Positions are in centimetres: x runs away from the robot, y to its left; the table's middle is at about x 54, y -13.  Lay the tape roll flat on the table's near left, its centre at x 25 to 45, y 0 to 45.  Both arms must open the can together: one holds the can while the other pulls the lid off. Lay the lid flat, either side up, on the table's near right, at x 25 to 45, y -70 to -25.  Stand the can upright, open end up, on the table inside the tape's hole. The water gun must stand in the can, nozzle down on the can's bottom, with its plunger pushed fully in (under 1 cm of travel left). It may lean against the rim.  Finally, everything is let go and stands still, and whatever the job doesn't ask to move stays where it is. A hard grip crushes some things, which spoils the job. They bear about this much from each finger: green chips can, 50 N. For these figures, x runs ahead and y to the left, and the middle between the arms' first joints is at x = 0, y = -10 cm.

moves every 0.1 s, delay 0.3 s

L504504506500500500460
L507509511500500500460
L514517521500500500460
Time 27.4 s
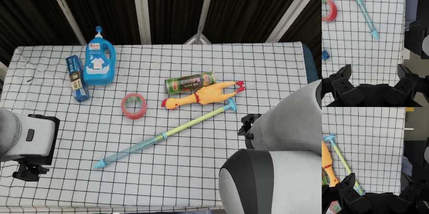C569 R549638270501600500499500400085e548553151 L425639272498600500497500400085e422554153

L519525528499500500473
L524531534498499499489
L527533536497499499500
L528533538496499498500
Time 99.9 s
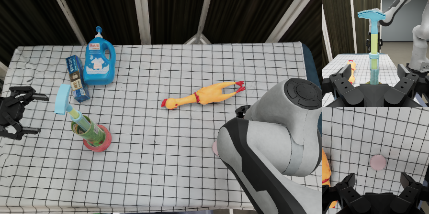C569 R560671288500600500511500401085e547545188 L419636297600507494494500400085e407557229

L500501502
L500501502
hold
hold
hold
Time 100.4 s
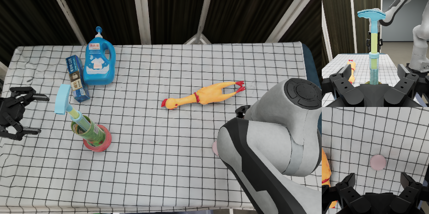C569 R560671288500600500511500401085e547545188 L419637297600508494494500400085e407557229

hold
hold
hold
hold
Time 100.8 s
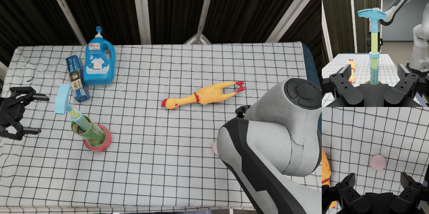C569 R560671288500600500511500401085e547545188 L419637297600508494494500400085e407557229

hold
hold
hold
hold
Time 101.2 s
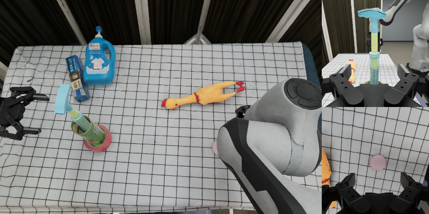C569 R560671288500600500511500401085e547545188 L419637297600508494494500400085e407557229

done
